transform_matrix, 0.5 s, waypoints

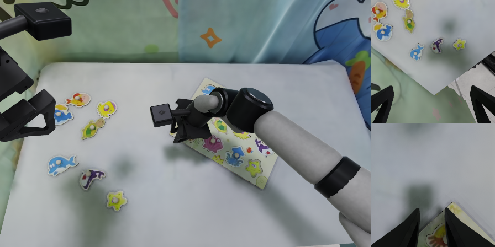R 440 -66 55, -19 47 -86, 97 22 -10, 28. L 398 148 316, -2 -3 -100, -69 -72 3, 89. Camera 251 -48 607, 37 -7 -93, -5 -100 6
right matrix: -0.147 0.970 -0.193 0.440 0.856 0.223 0.467 -0.066 0.496 -0.096 -0.863 0.055; gripper: 0.028
left matrix: 0.720 -0.694 -0.016 0.398 -0.694 -0.719 -0.027 0.148 0.008 0.031 -1.000 0.316; gripper: 0.089

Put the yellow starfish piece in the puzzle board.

right matrix: -0.668 0.701 -0.250 0.320 0.661 0.713 0.235 0.055 0.343 -0.009 -0.939 0.055
